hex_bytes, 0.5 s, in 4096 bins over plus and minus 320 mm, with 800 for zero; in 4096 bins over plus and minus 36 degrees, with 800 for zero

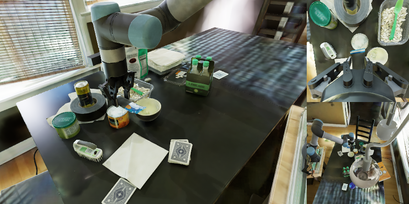R -130 375 521, 0 100 -1, 66 1 75, 44. Camera 525, -3 60 80, 100 4 0

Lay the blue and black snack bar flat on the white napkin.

643690A147E27FC775A29
